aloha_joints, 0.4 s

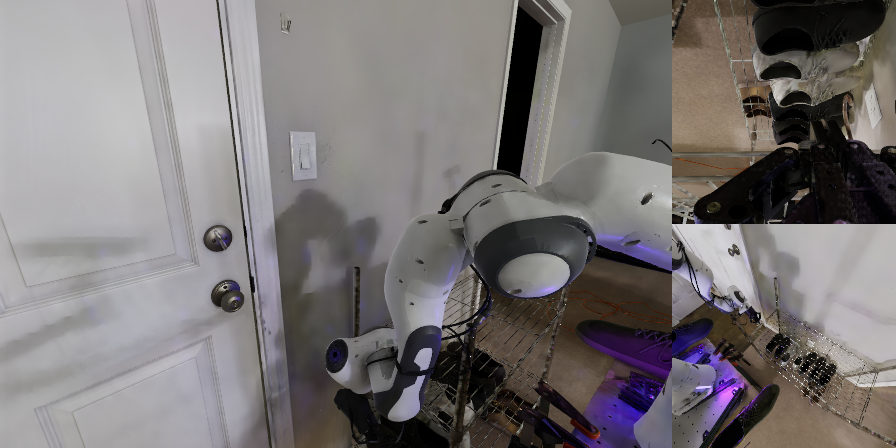R joints 49 68 -19 -100 -21 142 145, 488 143 -167, 3 -63 -78, 100 5 0, 5. Camera 70 629 533, 79 -55 -27, -58 -82 -3
[0.853, 1.178, -0.340, -1.744, -0.367, 2.474, 2.532, 0.06]

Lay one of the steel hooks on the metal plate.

[0.893, 1.082, -0.351, -1.811, -0.376, 2.420, 2.534, 0.00]
